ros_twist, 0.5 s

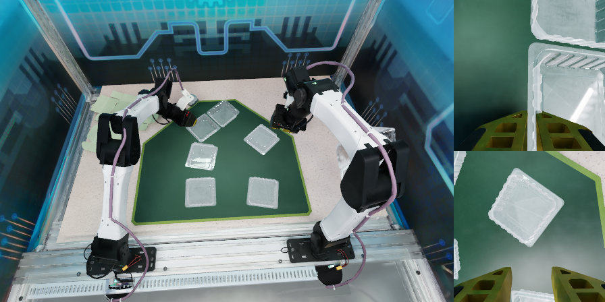R 362 -212 166, 29 17 -94, -19 -95 -23, 29. L 521 95 25, 16 -65 -74, -76 -56 33, 6. Camera -136 -6 824, 53 -3 -85, -6 -100 0

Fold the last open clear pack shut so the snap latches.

right_twist: {linear: {x: 0.000, y: 0.000, z: 0.000}, angular: {x: 0.00, y: 0.00, z: 0.00}}
right_gripper: {position: 0.030}
left_twist: {linear: {x: -0.051, y: -0.029, z: 0.020}, angular: {x: 0.02, y: 0.01, z: 0.96}}
left_gripper: {position: 0.000}
